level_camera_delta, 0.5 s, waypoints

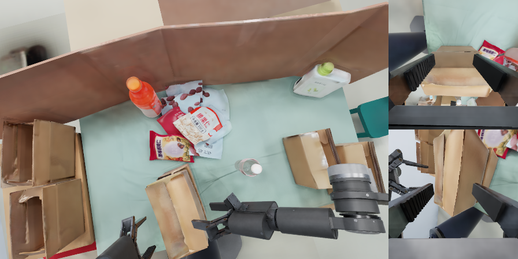R 26 551 -167, -70 69 -16, 62 71 35, 71. L -127 568 -220, 13 99 4, -35 1 94, 71. Camera 868, 0 99 12, 100 0 0

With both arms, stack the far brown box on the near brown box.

R511482507501500499503 L492480499500500500503
